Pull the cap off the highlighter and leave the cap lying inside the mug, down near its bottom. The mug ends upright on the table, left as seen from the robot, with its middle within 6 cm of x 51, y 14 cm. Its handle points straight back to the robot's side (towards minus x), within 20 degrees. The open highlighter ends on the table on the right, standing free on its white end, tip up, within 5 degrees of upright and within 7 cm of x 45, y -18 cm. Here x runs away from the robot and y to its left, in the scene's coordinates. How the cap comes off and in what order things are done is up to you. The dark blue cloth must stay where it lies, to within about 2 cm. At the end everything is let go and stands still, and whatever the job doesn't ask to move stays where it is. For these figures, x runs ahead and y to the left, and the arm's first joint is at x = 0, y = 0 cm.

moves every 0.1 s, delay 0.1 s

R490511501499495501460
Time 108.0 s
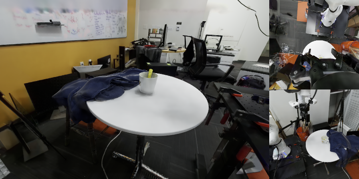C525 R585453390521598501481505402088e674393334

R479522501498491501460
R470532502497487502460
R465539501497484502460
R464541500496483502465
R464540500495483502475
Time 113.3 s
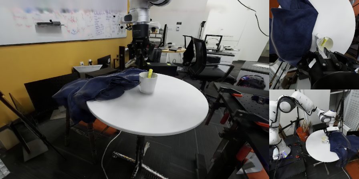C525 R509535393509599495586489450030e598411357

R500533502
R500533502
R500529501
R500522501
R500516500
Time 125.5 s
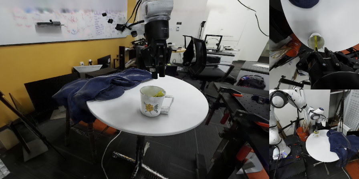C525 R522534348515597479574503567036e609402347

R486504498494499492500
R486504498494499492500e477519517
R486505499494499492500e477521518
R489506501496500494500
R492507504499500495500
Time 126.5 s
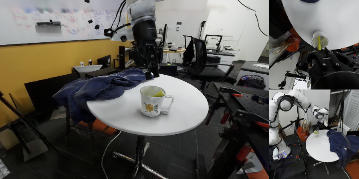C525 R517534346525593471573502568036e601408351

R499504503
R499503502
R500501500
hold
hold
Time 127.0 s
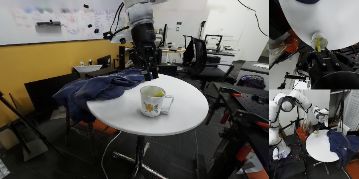C525 R517536347526593472573500568036e600409352

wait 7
R504512496500497500500
R507523492500494500500
R509532489500492500500
R508533489500492501500
R506532491500494502500
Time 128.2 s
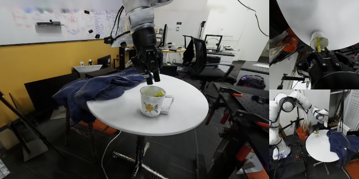C525 R519540345529592474571498571036e598410352

R504527493500496503500e494507507
R503523495500497503500e496506508
R503520496500498503500
R502518498
R502517498
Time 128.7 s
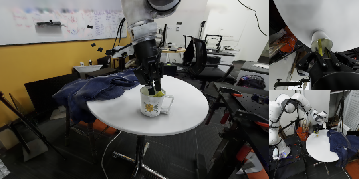C525 R521547343529592475568499573036e596412353

R502516497
R502516497
R502515497e498505509
R501512498e499504509
R500510499
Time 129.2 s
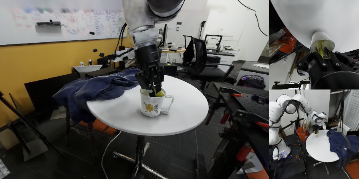C525 R522550342529592475567499574036e595413354

R500508500
R500507499
R500506499
R500506498
R500506499
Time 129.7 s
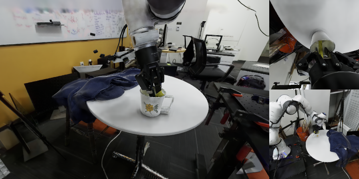C525 R522551342528593475568499574036e595414356

R500504500
R500502500
hold
hold
R500499500500500500464
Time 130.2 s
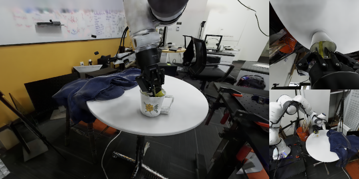C525 R522552341527593475568500573036e595414356

R500499500500500500464
R500499500500500500467
R500499500500500500477
R500499500500500500484
R500499500500500500484
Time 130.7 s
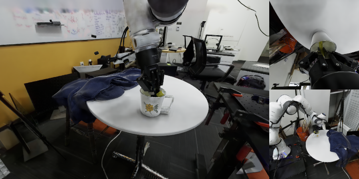C525 R522552341527593475568500573017e597413356

R500500500500500500484
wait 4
R502484498
R504468496
R506448495
R509432495
R511422495
R512420494
R512442494505523493490
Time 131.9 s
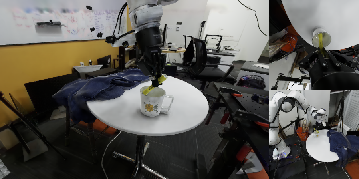C525 R521532341527593476567499574017e603406353

R511465495510545487490
R510486495515561482490
R508497495517569480490
R506499495518572479490
R504498494519574479490
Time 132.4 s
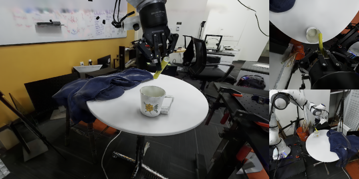C525 R523525341527593476596475512017e609402350

R503496494518573480490
R503495495513554485490
R503494495513554485490
R503494496515559483490
R503493495518567481490
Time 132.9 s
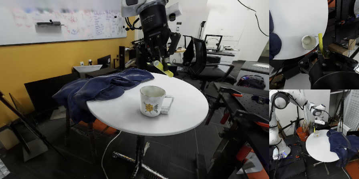C525 R523525341527593476567463435017e608402348

R507496509515554484490
R511499522511538487490
R515502533507525489490
R517504540506519490490
R518507543506516490490
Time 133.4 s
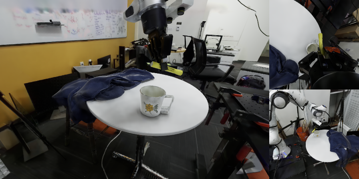C525 R526526349529593476520470407017e608402348

R517509542506514490490
R516513541506513490490
R514516541506514490490
R511516537505512490490
R509522534506513490490
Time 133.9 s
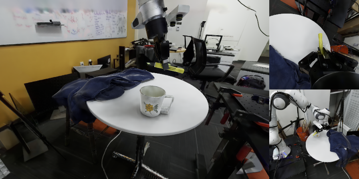C525 R532531365534591478500476403017e606404352

R506528532506513490490
R504529528506512490490
R502535525507512491490
R501539524507512491490
R499542522508512491490
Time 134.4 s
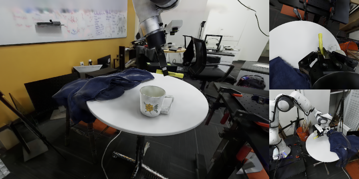C525 R536542374539589478482485403017e600410355

R499545523508512491490
R498544522508511492490e472533512
R497540521508510493490e474532510
R496532518507508494490
R495526514505506495490
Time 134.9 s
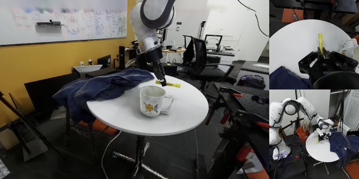C525 R538557381544587480467495406017e592418358

R494522511504504496490
R494518510503503497490
R495516509503502498490
R496512508
R496510507
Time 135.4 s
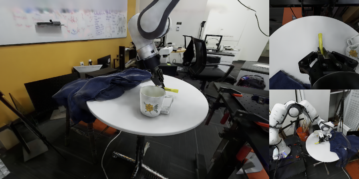C525 R538564382546587480463499407017e588423360

R496510506
R496510506
R496512506
R496510506
R496507505
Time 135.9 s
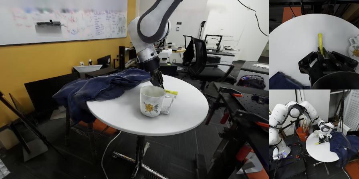C525 R538567383546587481463499407017e587425360

R496505505
R496504505
R497504505
R497504505
R497504505
R498504504
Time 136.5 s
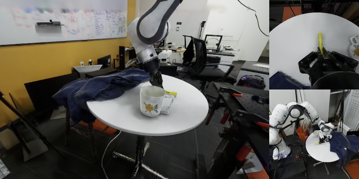C525 R537567383546587481462499407017e586426360

R499504502
R500504501
R501504501
R501504501
R501504501
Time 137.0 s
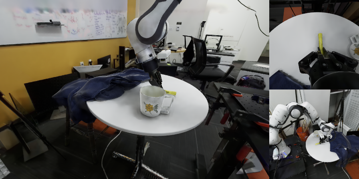C525 R537567384547586481463500407017e586427360

R501504501
R501504501
R501504501
R501504501
R501504501
R501504501500500500516
R501504501500500500516
R501504501500500500516
R500504498500500500507
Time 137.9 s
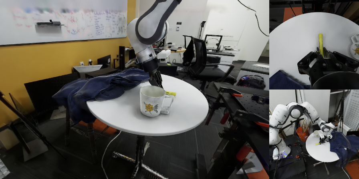C525 R537567385547586481462501407033e586427360

R499503495
R499503495
R499503495
R499503495
R499503495
R499503495
R499503495
R499496495
R499489495
R501489494503500508500
R504489493506500516500
R508490492509500522500
R515490489510500526500
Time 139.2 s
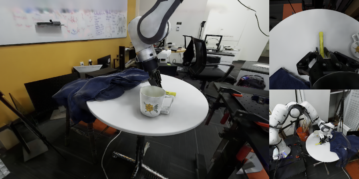C525 R535567386535593487463501407032e589422359

R520490486510500527500
R523490485510500527500
R525490484510500527500
R527490483509500527500
R529490482508499525500
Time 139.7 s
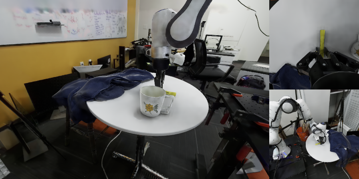C525 R535568386503600501462502407032e597413356

R530490482508499523500
R528491484505498517500
R527492486505498516500
R526493488506498517500
R522493492506498514500
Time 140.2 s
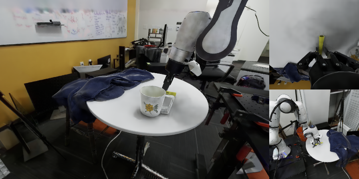C525 R539567382476597510462500408032e599411358

R518493494504498509500
R513494496502498504500
R511494496
R510494497
R510494497
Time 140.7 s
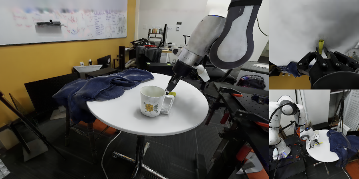C525 R541567381468594513462500408032e599412361

R510494497
R508494498
R506494499
R502494500
R499494501
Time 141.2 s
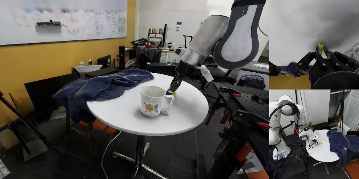C525 R545567381469594512463500407032e600412362

R497495501
R497497501
hold
hold
hold
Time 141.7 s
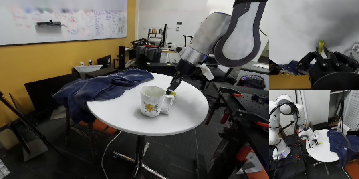C525 R544565381468594513464500407032e601411362

hold
hold
hold
hold
hold
R498500500500500500468
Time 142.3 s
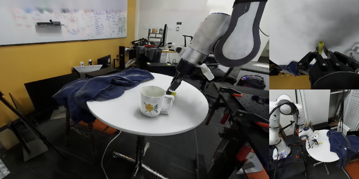C525 R544566381468594513463500407032e601411362

R498500500500500500468
R498500500500500500471
R498500500500500500481
R499500500500500500486
R499500500500500500486
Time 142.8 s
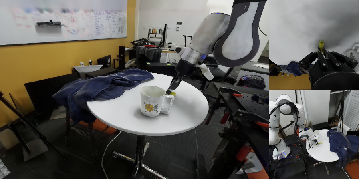C525 R544566381468594512463500407015e601411362

R500501499500500500486
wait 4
R500508500
R501515500
R501521501
R500527501
R500531501
R499535501
R498537501
R497538502
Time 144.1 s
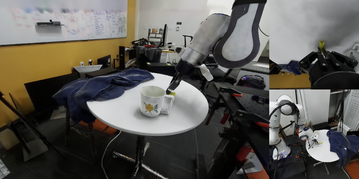C525 R542566381466593514463500407015e600412362

R498539502498500497490
R503540500498500496490
R506541498498500495490
R507541498498500495490
R504542499498500495490
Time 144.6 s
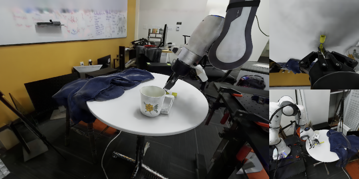C525 R538566383464592515463500407015e598413363

R503543500497500494490
R499521502497500494490
R496499503497500494490
R496500504498500494490
R495501505499500496490
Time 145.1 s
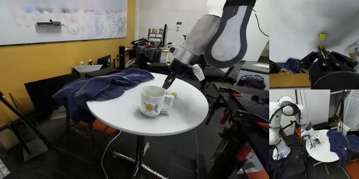C525 R536566383466593513463499407015e598413362

R494502505
R494503506
R495504507
R497504507
R499505506
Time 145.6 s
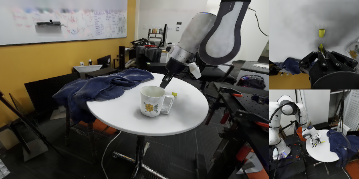C525 R533565384468594512463499407015e599412361

R500505506
R501505505
R501505505
R501505505
R501505504
R500504503
R500504502
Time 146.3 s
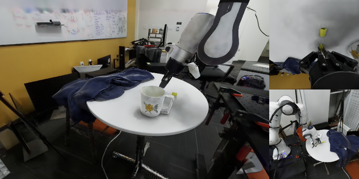C525 R533566385468594513463500407015e598413361

R501503501
R501503500
R501502500
R501502500
R501502500
R501502500
R501502500
R501502500
R501502500
R501502500
R501502500
R503483504496505495490
R505465509493511491490
R508448514490517487490
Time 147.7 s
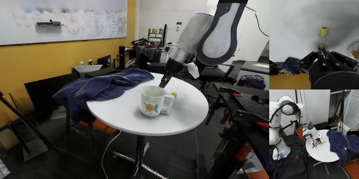C525 R534565388475596512459500409015e601410359

R507431514488521487490
R506431509485521491490
R507440504483521495490
R510456503480521498490
R511468504479521499490
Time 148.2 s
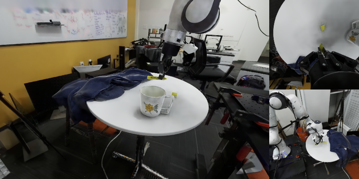C525 R537549393488599500440493420015e610402354

R510475506478520500490
R508477506477518501490
R506477506477518502490
R504476507477518502490
R503477507478518502490
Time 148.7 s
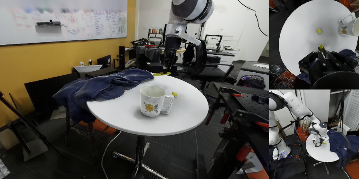C525 R542545398489597477422477442015e615401359

R503479508478517502490
R503483509478517502490
R503485510478518502490
R503487512478517501490
R503489512477517500490
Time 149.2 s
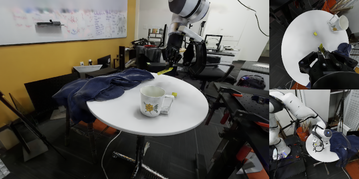C525 R546542402481587455412465468015e616403366

R503490513477516497490
R502491513476515494490
R502493513476514491490
R501495514475513490490
R500497515475513490490
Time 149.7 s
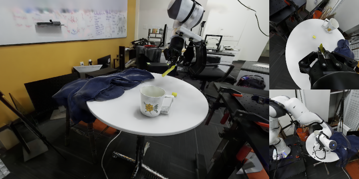C525 R551542406479573435406467493015e613410377

R500498516475513490490
R501498517475513490490
R501498517475513489490
R501497517475513489490
R501496518475513489490
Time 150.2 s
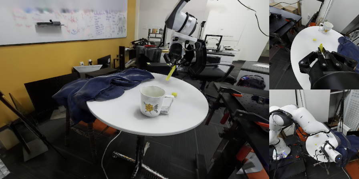C525 R555545411477555420403481514015e609423390

R500496518475513489490
R500497517475513489490
R497494514481510492490
R495496511487506495490
R493495508492504497490
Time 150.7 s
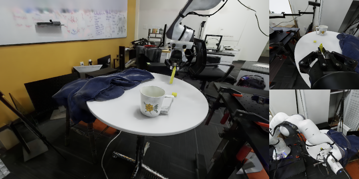C525 R558549415472536411404498529015e609436400

R492495507496503498490
R492498505498502498490
R492501505498502498490
R492504505499502499490
R492506504
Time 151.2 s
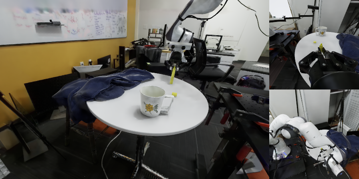C525 R558549416472534410404499529015e609440402

R492506504499503499490
R492506504500503499490
R492506504500503498490
R492506504500503498490
R492506504501503498490
R492506504501503498490
R492506503501503498490
R492506503501503498490
R492506503
R492506503
R492506503
R492506503
R492506503
R493506503501502499536
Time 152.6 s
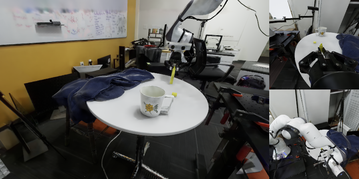C525 R558549416472532410404499529015e609441402

R493506504501502499536
R493506504501502499535
R493504503501502499532
R494496502499502499523
R495490503499502500514
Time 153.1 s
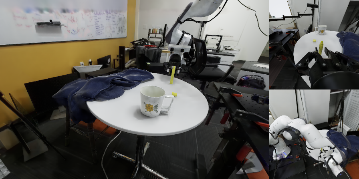C525 R557553416472534410405500530046e609442403

R497488504
R499490503
R500491500
R500492497
R500494496
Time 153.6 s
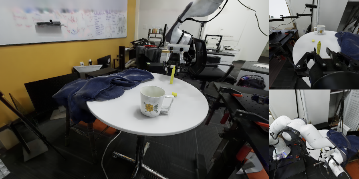C525 R556551418470534411405500532051e609442403

R501496495
R502498496
R502500496
R504481502
R505462509
